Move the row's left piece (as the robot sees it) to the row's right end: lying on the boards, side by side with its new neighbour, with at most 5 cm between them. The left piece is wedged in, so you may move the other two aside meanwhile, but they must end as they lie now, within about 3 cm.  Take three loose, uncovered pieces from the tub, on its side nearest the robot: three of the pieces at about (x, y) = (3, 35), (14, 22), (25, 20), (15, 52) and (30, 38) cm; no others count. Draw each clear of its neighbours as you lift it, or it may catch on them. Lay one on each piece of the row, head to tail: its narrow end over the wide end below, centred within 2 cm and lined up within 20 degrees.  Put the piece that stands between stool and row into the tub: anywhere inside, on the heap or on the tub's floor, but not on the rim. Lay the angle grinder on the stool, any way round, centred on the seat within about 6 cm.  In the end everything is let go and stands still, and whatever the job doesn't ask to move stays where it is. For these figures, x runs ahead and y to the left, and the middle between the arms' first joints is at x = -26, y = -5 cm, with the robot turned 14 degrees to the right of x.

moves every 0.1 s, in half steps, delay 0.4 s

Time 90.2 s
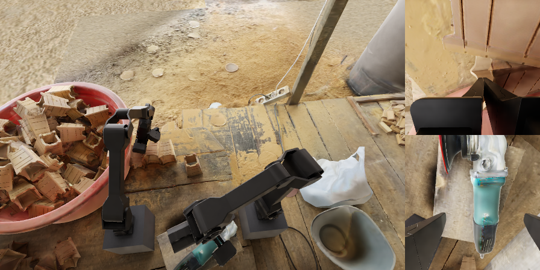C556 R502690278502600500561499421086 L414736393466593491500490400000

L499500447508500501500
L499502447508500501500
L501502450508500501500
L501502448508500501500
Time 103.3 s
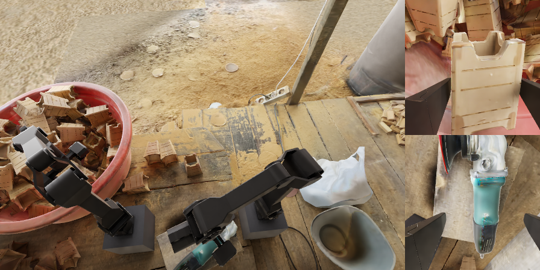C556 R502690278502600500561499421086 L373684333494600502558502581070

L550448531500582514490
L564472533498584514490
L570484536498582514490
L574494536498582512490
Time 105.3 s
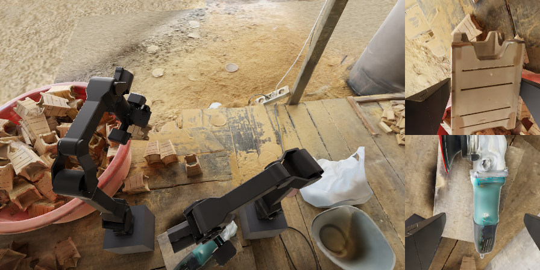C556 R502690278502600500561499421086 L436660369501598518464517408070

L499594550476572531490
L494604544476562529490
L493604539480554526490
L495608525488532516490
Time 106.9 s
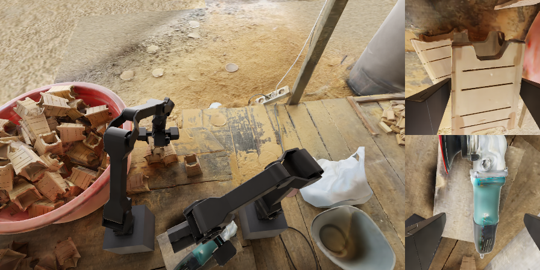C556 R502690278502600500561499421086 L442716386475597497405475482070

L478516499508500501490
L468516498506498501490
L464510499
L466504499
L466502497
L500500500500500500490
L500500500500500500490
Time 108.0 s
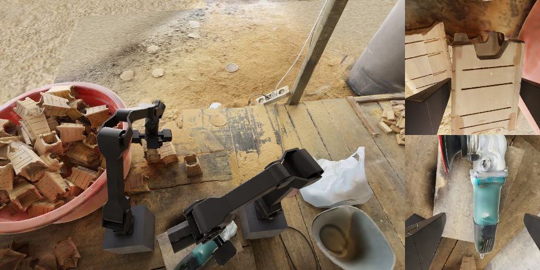C556 R502690278502600500561499421086 L435720386475597500405475480070

hold
hold
L496502499
L494500501
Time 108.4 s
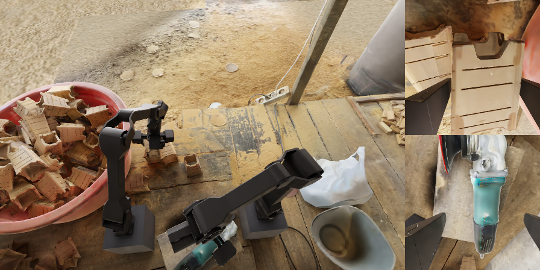C556 R502690278502600500561499421086 L436720385474597499405475481070

L490500499
L490500499
L490502499
L490502499
L492502499502500498490
L492500499
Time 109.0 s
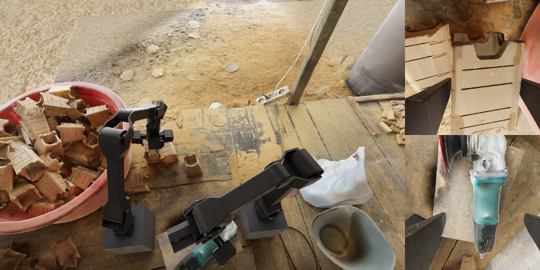C556 R502690278502600500561499421086 L434720386475597499405475480070

L494502499
L498508500
L500510500
L500512498
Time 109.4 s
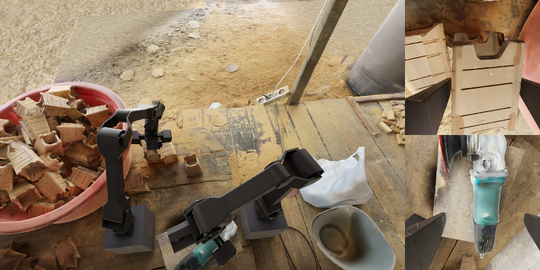C556 R502690278502600500561499421086 L433720386475597500405476480070

L500510498
L500510498
L500500500
L500500500
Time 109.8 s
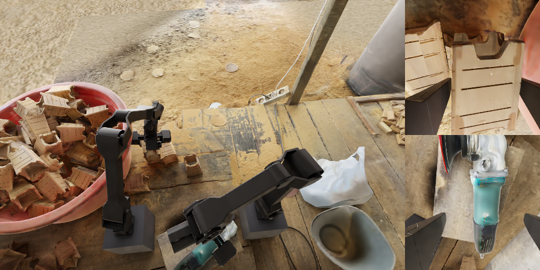C556 R502690278502600500561499421086 L432721386475597501405476479070

hold
hold
hold
hold
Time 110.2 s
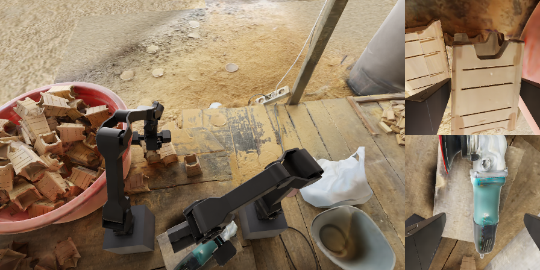C556 R502690278502600500561499421086 L432721386475597501405476479070

L500502498500500500517
L500502498502500500517
L500502498500500500517
hold
hold
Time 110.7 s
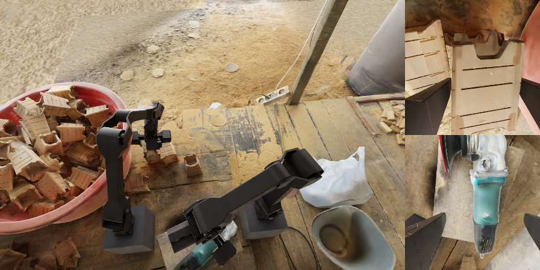C556 R502690278502600500561499421086 L432721386475597501405476479070

hold
hold
hold
hold
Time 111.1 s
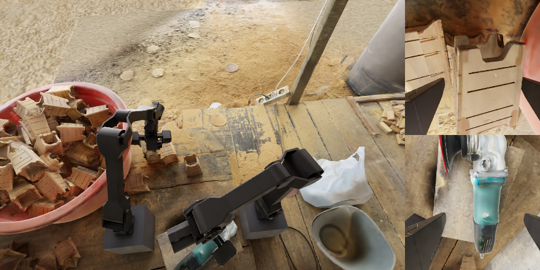C556 R502690278502600500561499421086 L432722386475597501405476480086

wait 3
L504498482
L511496465
L517496448
L518496440
L523496436
L525496437
L543492451
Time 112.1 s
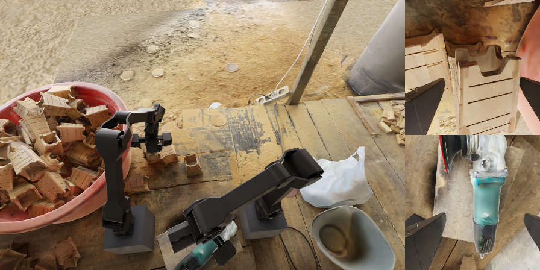C556 R502690278502600500561499421086 L434721381475597501405476480086

L561488468
L575484482504482499500
L576480488506464499500
L573480496510442499500
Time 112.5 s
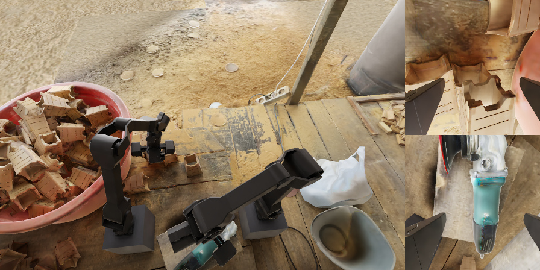C556 R502690278502600500561499421086 L439720369475597501405476480086

L571480499512428498500
L569480499514420498500
L567480499514418498500
L569480499512418498500
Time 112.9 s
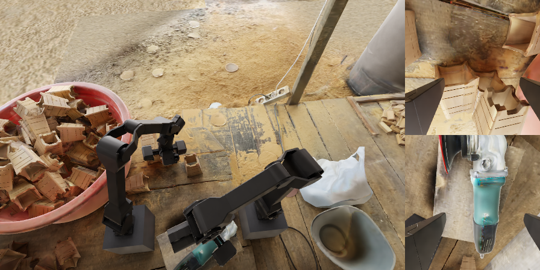C556 R502690278502600500561499421086 L453717366475597501410477464086

L569480499512418498500
L568480501514418498500
L566480501514420500500
L564480501512422498500
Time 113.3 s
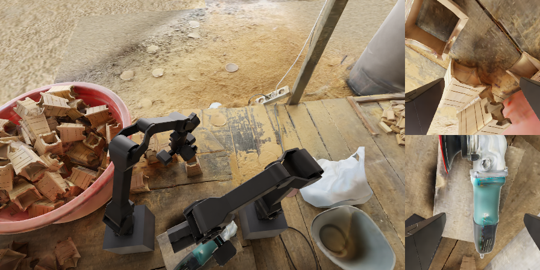C556 R502690278502600500561499421086 L466713366476597498442484420086

L563480500512424498500
L546486500510444499500
L531492498506462501500
L514498500502484500500
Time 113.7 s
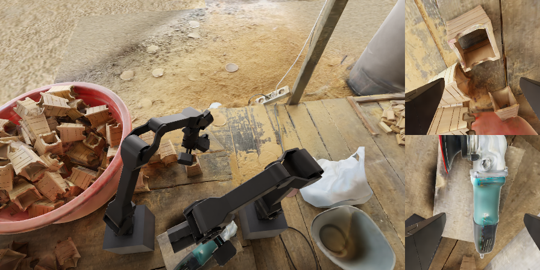C556 R502690278502600500561499421086 L479709366479598495493494400086

L506500503500494498500
hold
hold
hold
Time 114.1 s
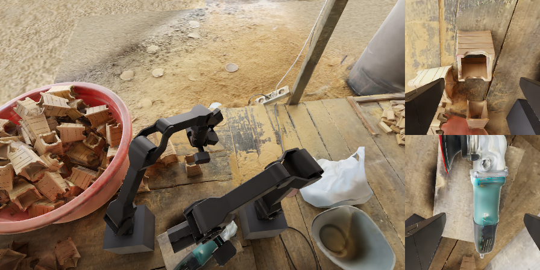C556 R502690278502600500561499421086 L488707366481598494528500404086

hold
L494524501500502500500
L490546503500504500500
L485566504500506500500
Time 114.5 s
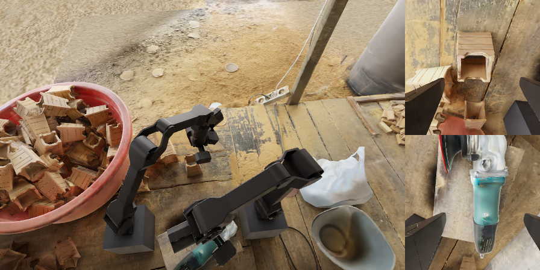C556 R502690278502600500561499421086 L488707366482598494530500404086

L483574504500506500500
L488566502
L492550501
L495536503
L492536499
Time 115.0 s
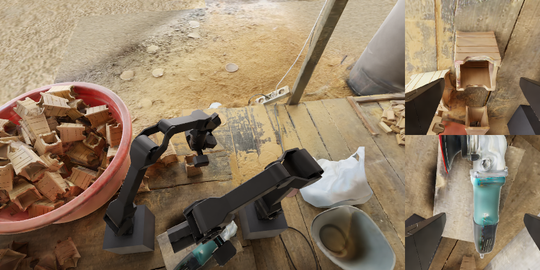C556 R502690278502600500561499421086 L486714366482598494528499404086

L496520499
L500506502
hold
hold
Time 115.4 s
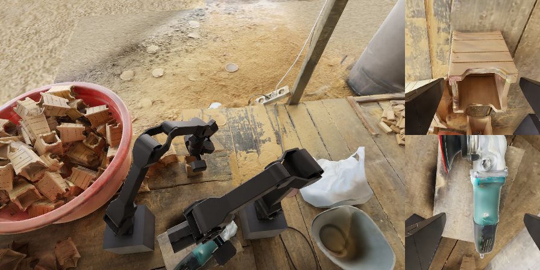C556 R502690278502600500561499421086 L484726366482598494526499404086

hold
hold
L500498500500502500460
L500498500500500500460
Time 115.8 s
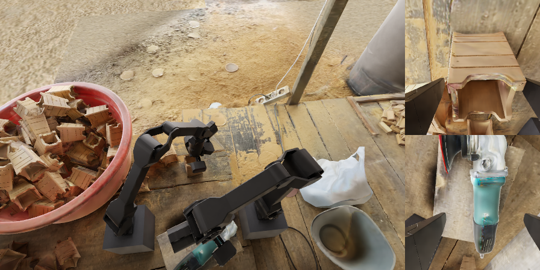C556 R502690278502600500561499421086 L484728366482598495526499404086

L500500502500500500460
L502500500500500500460
L500500500500500500460
L500500500500500500460
L498478500
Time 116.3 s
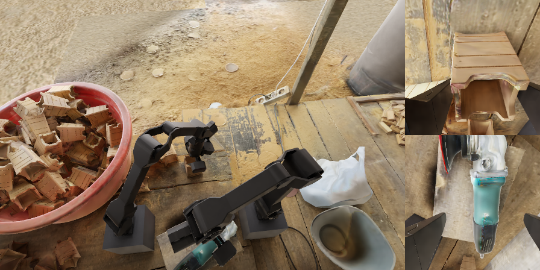C556 R502690278502600500561499421086 L484728366482598495526499403063

L500456500
L492422497505496497490
L481400491507492495490
L464386485512486489490
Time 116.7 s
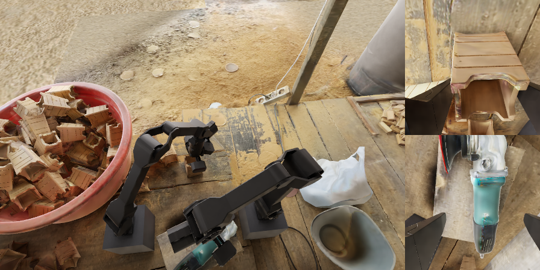C556 R502690278502600500561499421086 L484728366482598495526499403063

L452382481514482484490
L445382476517480482490
L444380478517478482490
L445380474517478482490
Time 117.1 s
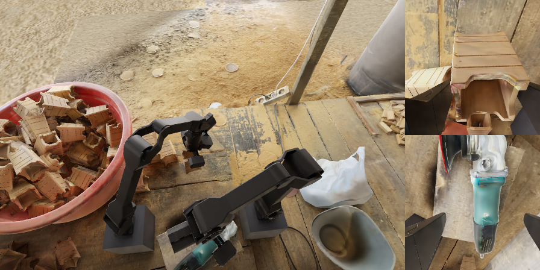C556 R502690278502600500561499421086 L481711365485599497529502404063

L447378477517478480490
L441388476517476482490
L435396475516472484490
L423412473514466488490
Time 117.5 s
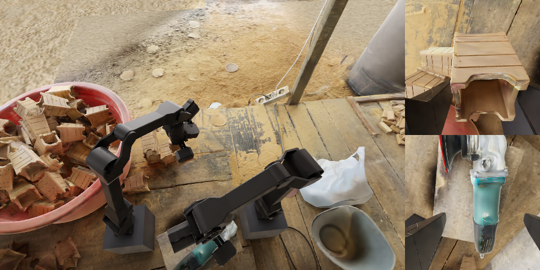C556 R502690278502600500561499421086 L472690362495600506541508409063

L415424472514460490490
L401444470511452491490
L393458467509446493490
L382476466506440497490
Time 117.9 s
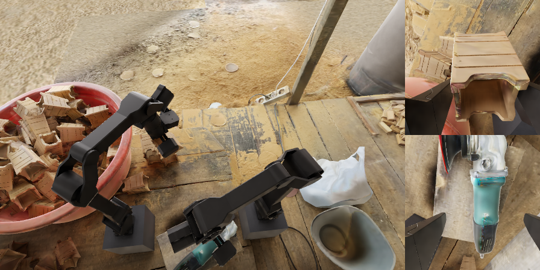C556 R502690278502600500561499421086 L460667357505598517557512418063

L374486465504436499490
L370492462504432499490
L370494462504432499490
L370494462504432499490
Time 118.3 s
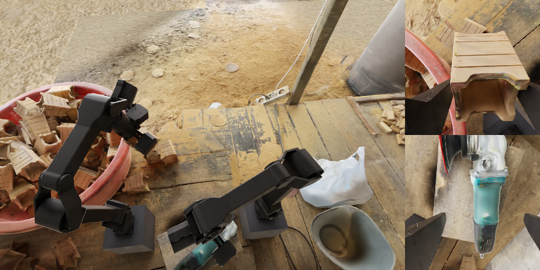C556 R502690278502600500561499421086 L438654350503596528583513446063

L368494462504432499490
L374500463503434496490
L378504463501434494490
L394530459492442487490
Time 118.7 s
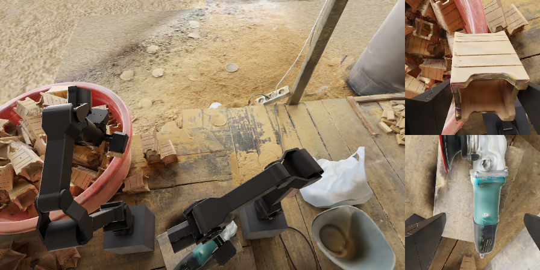C556 R502690278502600500561499421086 L412652343490595529599514491063

L409550455486446482490
L435582455477456473490
L452602455474462468490
L470612466479474473490
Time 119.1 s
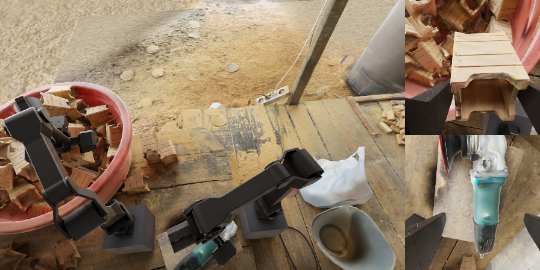C556 R502690278502600500561499421086 L387653335481596522593510535063

L479612473484482482490
L490610485493492491490
L497608492
L499592494
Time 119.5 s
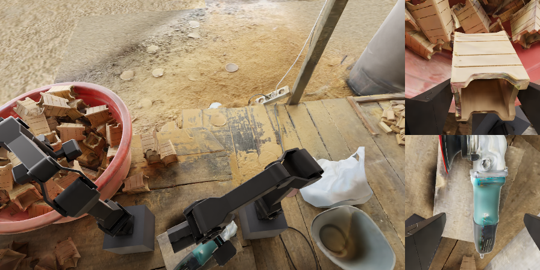C556 R502690278502600500561499421086 L375670326495600504580502560063

L497578494
L493558495
L495548495
L496526497
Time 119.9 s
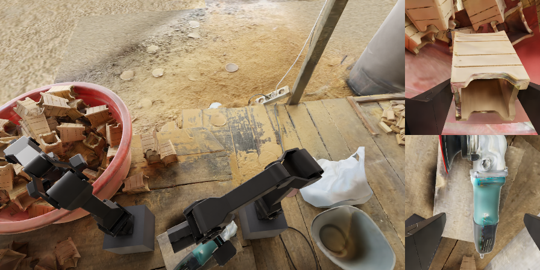C556 R502690278502600500561499421086 L373691323501600499576500565063

L500510498
hold
hold
hold
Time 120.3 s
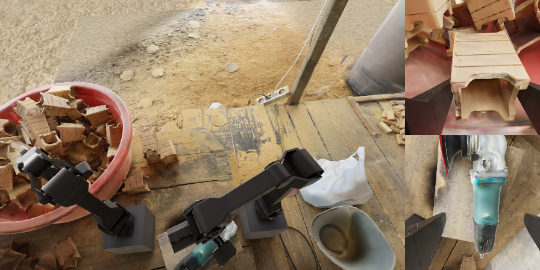C556 R502690278502600500561499421086 L372702322501600499577500564063

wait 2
L498502498
L496506497
L496508497
L497508495
L497508495
L497508495
L497508495
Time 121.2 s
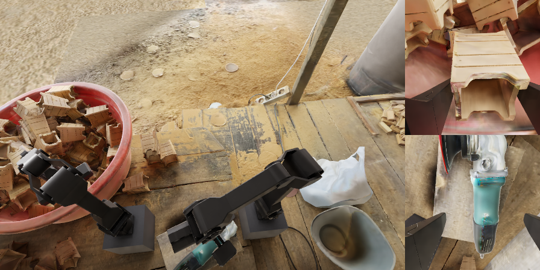C556 R502690278502600500561499421086 L372703322500600499577500564063

L497510495
L496508497
L498508498
L498510498
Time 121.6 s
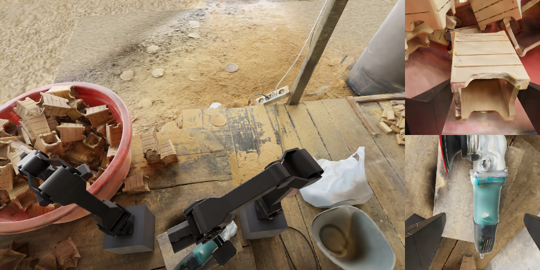C556 R502690278502600500561499421086 L371705321501600499577500564063

L500510498
L500510500
L500508500
L500508500
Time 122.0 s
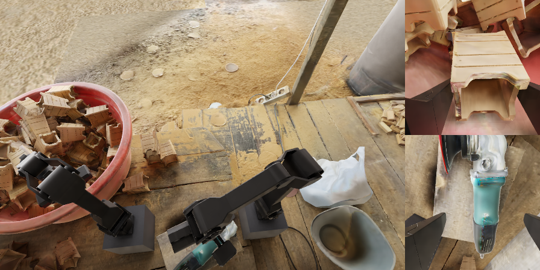C556 R502690278502600500561499421086 L370706320501600499577500564063

L500508502
L502510502
L500510502
L498510500
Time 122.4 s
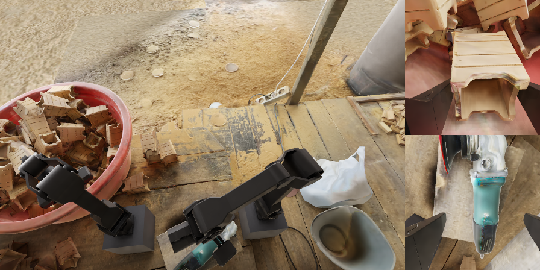C556 R502690278502600500561499421086 L370708320501600499576500564063

L500510500
L500510500
L500510502
L500510502
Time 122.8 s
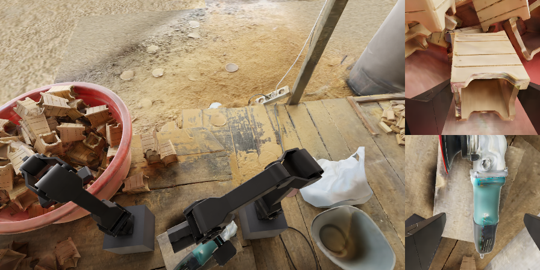C556 R502690278502600500561499421086 L370710321501600499577500564063

L500510502
L498510502
L500510500
L500510500
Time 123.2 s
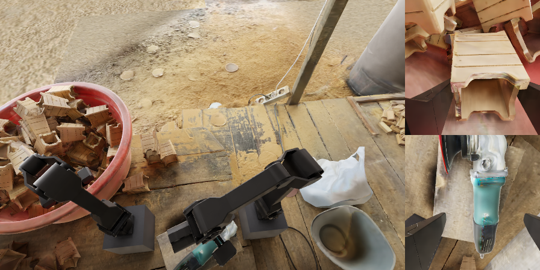C556 R502690278502600500561499421086 L369711321501600499577500564063

L500510500
L500510502
L500510500
L500510502
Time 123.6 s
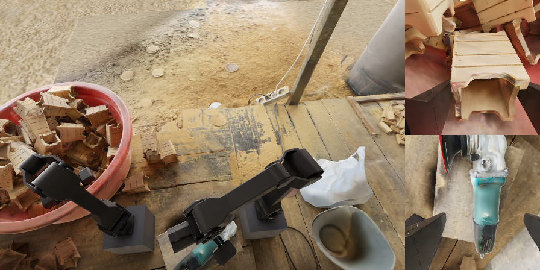C556 R502690278502600500561499421086 L369713321501600499577500564063

L500510502
L500510502
L500510502
L498510502
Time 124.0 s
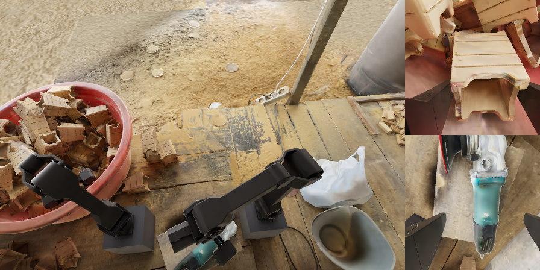C556 R502690278502600500561499421086 L369715322501600499577500564063

L500510500
L500508500
L500500500
L500500500
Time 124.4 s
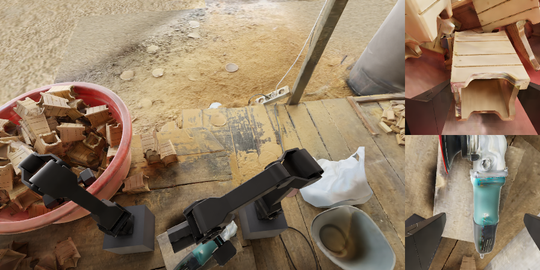C556 R502690278502600500561499421086 L368717322501600499577500564063

L500500502
hold
hold
hold
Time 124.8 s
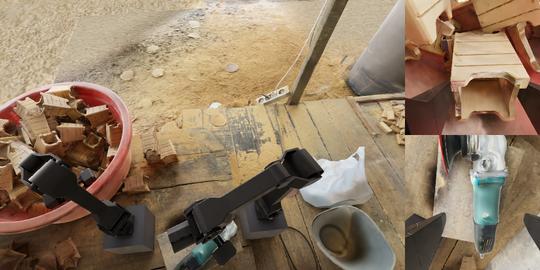C556 R502690278502600500561499421086 L368717322500600499577500564063

hold
L500500498500500500525
L500500498500500500525
L502500498500500500524
L500500500500500500505
hold
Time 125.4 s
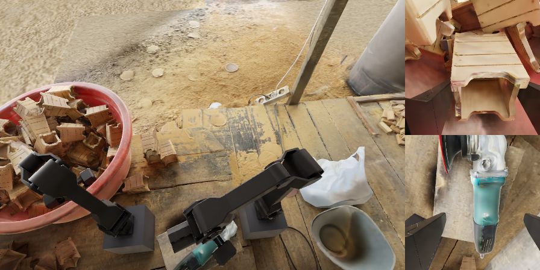C556 R502690278502600500561499421086 L368717322501600499577500564063

hold
hold
hold
hold
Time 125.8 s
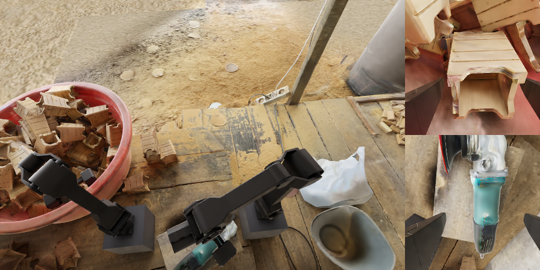C556 R502690278502600500561499421086 L368717322501600499577500564086

L500480500
L500460500
L500430500
L500412500
L503388505500504502500
L509376507502508502500
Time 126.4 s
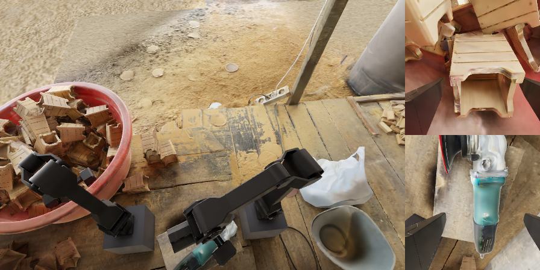C556 R502690278502600500561499421086 L368715323500600500577500564086

L525376524503522505500
L538384535505532505500
L557402544505548507500
L573420542505554507500
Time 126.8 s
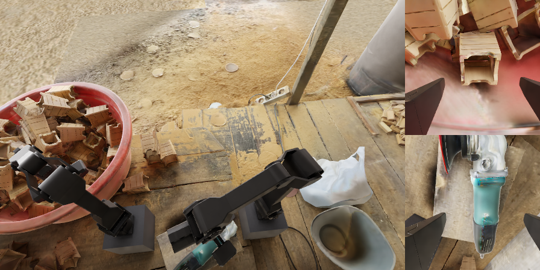C556 R502690278502600500561499421086 L368700323500600499577500564086

L596450537503566505500
L611468533503572505500
L623484529504578503500
L627490529506580503500
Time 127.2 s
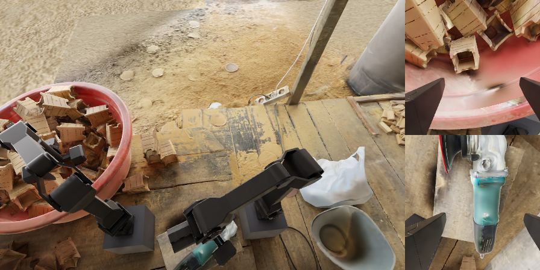C556 R502690278502600500561499421086 L377675330496600503591502542086

L631494528504582503500
L631494528504580503500
L622504527502576502500
L614516523502572502500
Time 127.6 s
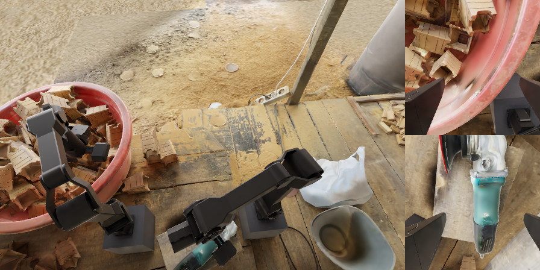C556 R502690278502600500561499421086 L399668337496600508600504492086

L598540521499564504500
L584558517495558503500
L565584513492546503500
L553600509490540503500
